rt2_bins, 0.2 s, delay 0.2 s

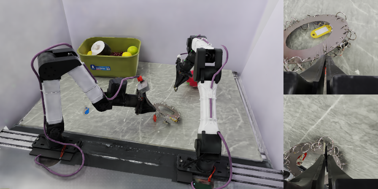R 420 -178 93, -9 47 -88, 20 -86 -48, 4. L 208 -81 94, 28 -94 -20, -96 -29 1, 2. Camera -452 -143 705, 77 14 -62, 17 -98 0

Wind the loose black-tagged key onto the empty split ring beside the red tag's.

0 128 128 128 128 128 128 255 128 128 128 128 128 128 255
